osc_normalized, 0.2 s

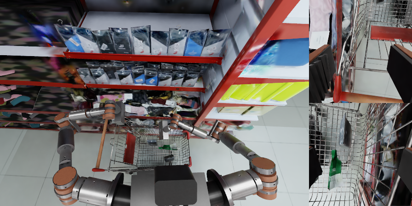R 377 3 366, 16 31 -94, 99 0 17, 72. L 439 265 570, 10 -9 -99, -99 0 -10, 49. Camera 25 55 1538, 48 -2 -88, -4 -100 0

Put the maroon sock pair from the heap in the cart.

[0.590, -0.082, 0.155, -0.043, -0.129, -0.147, -1.00, 0.000, 0.000, 0.000, 0.000, 0.000, 0.000, -0.38]
